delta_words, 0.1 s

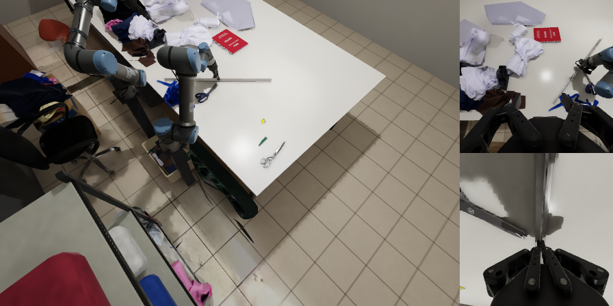R -72 1271 1321, 31 95 1, -4 0 100, 4. L -554 864 1459, 36 88 32, 67 0 -74, 88. Camera 1300, 2 89 45, 100 -2 0

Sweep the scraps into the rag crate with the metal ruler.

R right 19 away 5 ccw 5 close 3
